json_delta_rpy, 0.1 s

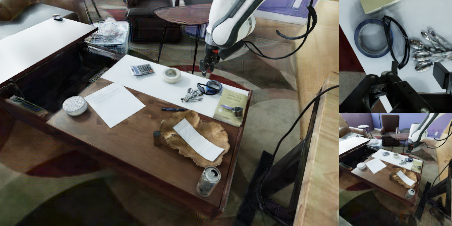R 600 -222 151, 1 -4 -100, 19 98 -4, 56. Camera 327 507 696, 37 -53 -76, -80 -60 3

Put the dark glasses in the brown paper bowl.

{}
